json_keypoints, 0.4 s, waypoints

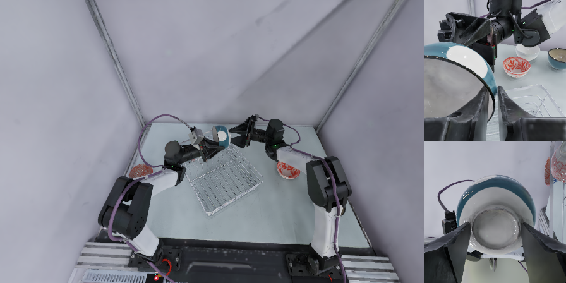R 445 14 257, 24 97 2, -3 3 -100, 57. L 371 59 269, 34 -92 19, -94 -35 0, 8. Camera -83 70 830, 65 3 -76, 4 -100 -1
{"right": {"points": [416.3, -102.7, 254.8, 446.5, 12.5, 295.8, 444.2, 14.9, 219.2]}, "left": {"points": [329.6, 168.8, 245.8, 357.4, 53.6, 269.3, 384.1, 63.5, 269.2]}}

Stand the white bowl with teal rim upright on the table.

{"right": {"points": [416.4, -103.0, 254.0, 447.5, 11.8, 307.4, 444.5, 14.9, 206.0]}, "left": {"points": [333.8, 163.7, 243.7, 365.5, 50.0, 267.4, 384.2, 57.0, 267.4]}}
